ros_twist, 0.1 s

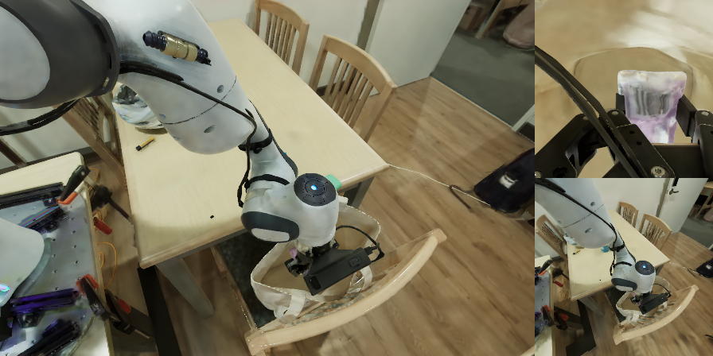R 582 -265 -79, 9 -9 -99, -99 5 -10, 49. Camera 355 -420 605, 31 55 -78, 87 -49 1

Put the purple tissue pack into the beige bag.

twist: {linear: {x: 0.000, y: 0.000, z: 0.000}, angular: {x: 0.00, y: 0.00, z: 0.00}}
gripper: {position: 0.008}
